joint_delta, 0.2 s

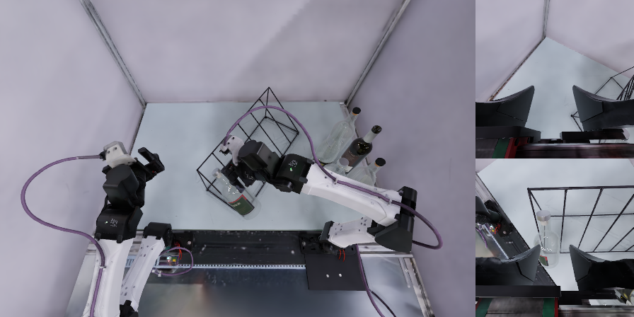R joints 63 80 75 -36 6 6, 187 30 228, 43 62 -66, 82 -58 0, 65. L joints -5 25 42 -33 -23 -20, 217 343 264, 92 30 -25, 36 -90 25, 86. Camera -121 11 856, 51 3 -86, 1 -100 -2

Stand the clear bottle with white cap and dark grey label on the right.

R510525517478479481499
